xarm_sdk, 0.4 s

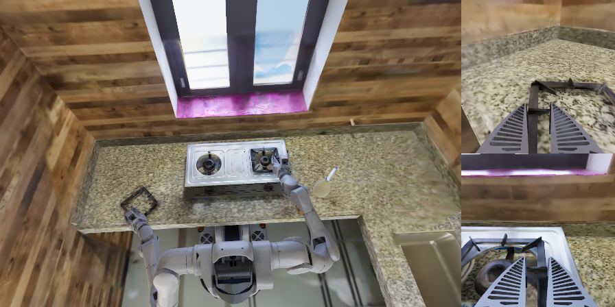R 636 -310 153, 86 -1 -51, 0 -100 0, 38. L 386 618 22, 62 60 -51, 69 -72 0, 39. Camera -154 -4 1446, 54 -1 -84, -5 -100 -2
right.set_servo_cartesian([636.2, -309.9, 153.3, 179.7, -59.7, -0.1])
right.set_gripper_position(268)
left.set_servo_cartesian([386.0, 618.4, 22.2, -179.7, -59.6, 43.5])
left.set_gripper_position(275)

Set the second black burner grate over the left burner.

right.set_servo_cartesian([636.4, -309.6, 153.0, 179.8, -59.7, -0.1])
right.set_gripper_position(393)
left.set_servo_cartesian([387.5, 618.1, 29.4, -179.5, -59.9, 43.2])
left.set_gripper_position(0)
